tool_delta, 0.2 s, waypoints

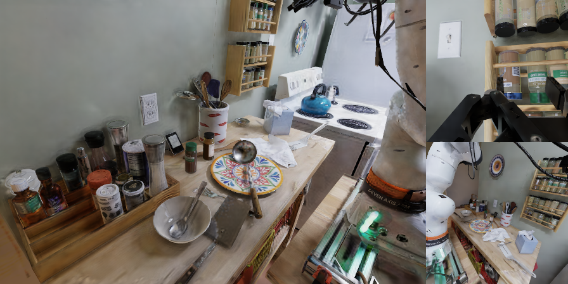R 376 -130 1163, -56 55 62, -74 0 -67, 54. Camera 459, 2 46 89, 100 -5 0

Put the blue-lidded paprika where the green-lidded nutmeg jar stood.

R494500497503501498501
